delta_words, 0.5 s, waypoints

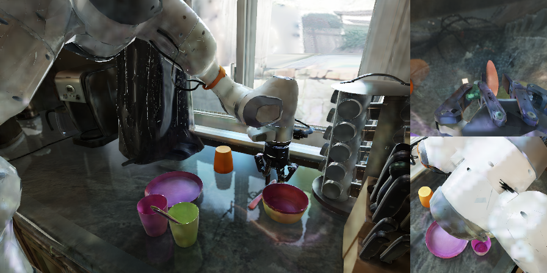R 207 445 596, 1 100 0, 75 0 -66, 37. Camera 457, -2 41 91, 100 4 0

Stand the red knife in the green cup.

R left 2 near 1 tipaway 0 close 4
